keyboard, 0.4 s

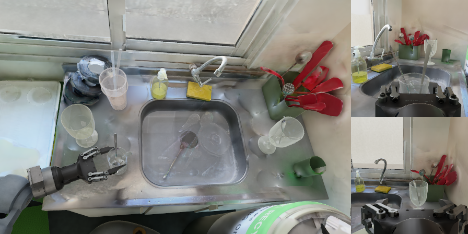R 537 590 19, -12 27 96, 99 -1 12, 103. L -44 749 205, 90 15 42, 42 0 -91, 58. Camera 863, 16 89 43, 98 -18 0

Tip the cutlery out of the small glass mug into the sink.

L> d1 r31 s1 x19
